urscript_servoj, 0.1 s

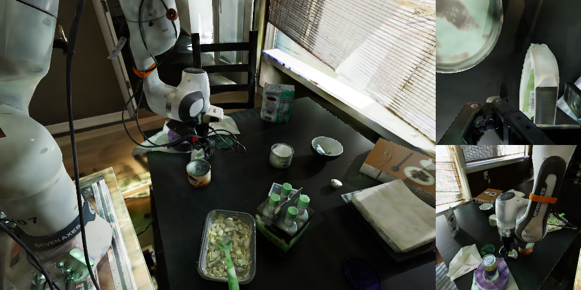R joints 24 33 1 -135 -5 168 18, 439 212 29, 0 0 -100, -22 97 0, 65. Camera 156 -401 641, 39 66 -65, 86 -52 -1
servoj([0.4161, 0.5747, 0.0210, -2.3647, -0.0875, 2.9394, 0.3176])
rq_move(66)

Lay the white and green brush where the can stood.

servoj([0.4151, 0.5759, 0.0222, -2.3642, -0.0879, 2.9389, 0.3157])
rq_move(77)
